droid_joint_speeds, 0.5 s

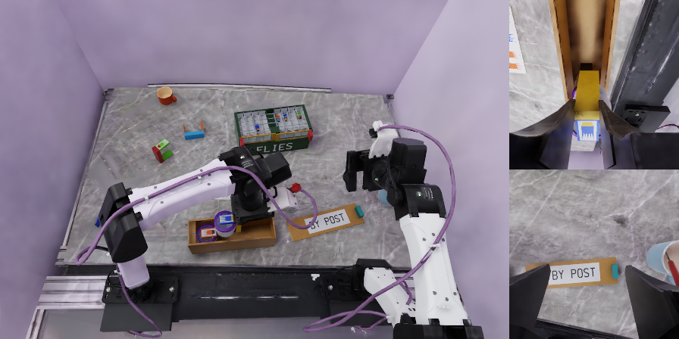R joints -2 50 56 -47 -9 -7, 251 -289 240, 75 14 -64, 18 -98 0, 84. L joints -62 102 95 -77 4 21, 153 27 176, -1 -13 -99, -99 -11 2, 26. Camera -164 16 965, 51 -3 -86, -1 -100 2

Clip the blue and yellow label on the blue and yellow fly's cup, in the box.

[0.00, 0.00, 0.00, 0.00, 0.00, 0.00, 0.03, -0.03, 0.13, 0.11, 0.00, 0.01, 0.01, 1.00]
